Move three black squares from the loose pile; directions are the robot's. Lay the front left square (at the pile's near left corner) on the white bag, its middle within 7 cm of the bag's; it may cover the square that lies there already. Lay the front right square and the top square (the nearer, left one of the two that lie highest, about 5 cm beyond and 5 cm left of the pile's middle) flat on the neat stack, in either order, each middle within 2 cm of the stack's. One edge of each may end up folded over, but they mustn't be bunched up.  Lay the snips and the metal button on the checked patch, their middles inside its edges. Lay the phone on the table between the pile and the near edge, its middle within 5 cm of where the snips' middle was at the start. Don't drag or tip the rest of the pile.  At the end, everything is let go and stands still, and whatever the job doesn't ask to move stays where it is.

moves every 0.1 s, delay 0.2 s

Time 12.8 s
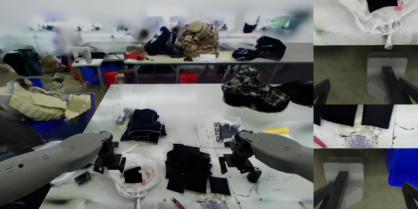C534 R588673358500600501600500499090e646588271 L445673360501600502600499498089e384589276 E500533

B519492500
B519491500
B519491500
B519491500
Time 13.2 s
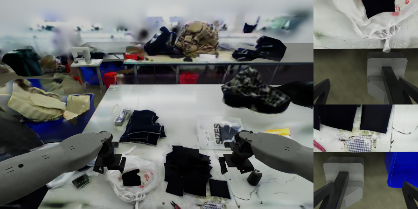C533 R589667362500600501600500500090e648583275 L446668362501600502600499499089e385583277 E500533

B519491500
B519492500
B519492500
B519492500
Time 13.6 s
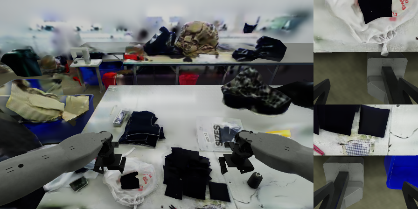C534 R593672362500600501600500499090e650588275 L449673364501600502600499498089e388588279 E500533

B519491500
B519491500
B519491500
B519491500
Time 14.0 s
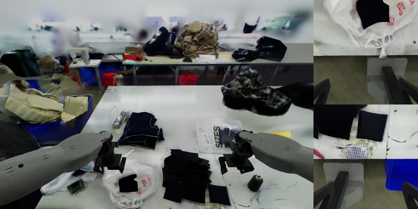C534 R584673356500600501600500499090e642588269 L441674358501600502600499497089e379589273 E500533

B519492500
B519492500
B519492500
B519491500
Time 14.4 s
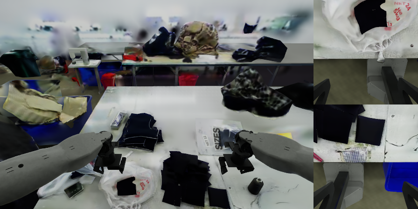C533 R589672360500600501600500500090e648588273 L446673360501600502600499499089e385588275 E500533

B519491500
B519491500
B519491500
B519491500
